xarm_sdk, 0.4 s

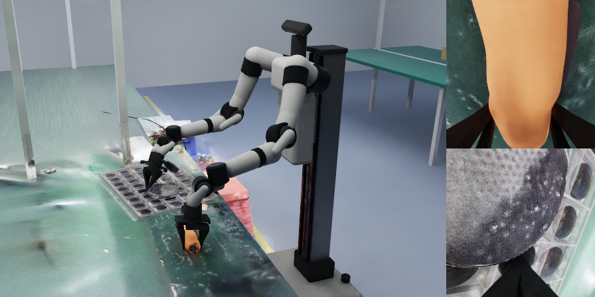R 587 -51 27, 42 40 -82, 69 45 57, 0. L 549 412 19, 9 16 -98, -99 12 -7, 48. Camera 916 1698 826, -32 -88 -34, -94 34 0
right.set_servo_cartesian([587.3, -50.8, 27.4, 145.0, -5.3, 126.7])
right.set_gripper_position(0)
left.set_servo_cartesian([548.6, 412.3, 18.9, -176.1, 9.9, -96.5])
left.set_gripper_position(458)

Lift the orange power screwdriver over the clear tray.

right.set_servo_cartesian([570.9, -40.0, 23.3, 145.4, -5.9, 126.5])
left.set_servo_cartesian([548.6, 412.3, 18.9, -176.2, 10.1, -96.6])
left.set_gripper_position(53)
